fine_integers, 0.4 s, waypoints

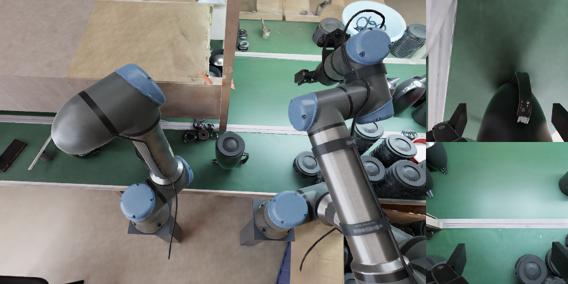R 373 -313 506, 46 -2 -89, 2 -100 3, 88. L 349 540 142, -3 39 -92, -95 -31 -10, 88. Camera -183 2 1128, 46 1 -89, 4 -100 1
37319,-31301,50613,30280,360,7326,8759,34900,53969,14174,-22883,16231,3653,8760

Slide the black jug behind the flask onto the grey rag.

37320,-31301,50613,30280,360,7326,8760,32341,54263,11107,-21709,17861,5049,8760
